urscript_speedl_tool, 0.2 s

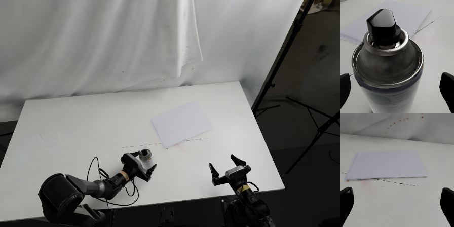R 207 806 296, -35 28 89, 93 1 36, 100. L -131 883 336, 55 45 70, 79 0 -61, 100. Camera 975, -1 83 56, 100 2 0

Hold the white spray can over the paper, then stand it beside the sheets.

speedl(in_tool([0.000, 0.000, 0.000, 0.00, 0.00, 0.00]), a=5) # right
rq_move(0) # right
speedl(in_tool([0.001, 0.000, 0.006, 0.00, 0.00, 0.00]), a=5) # left
rq_move(0) # left
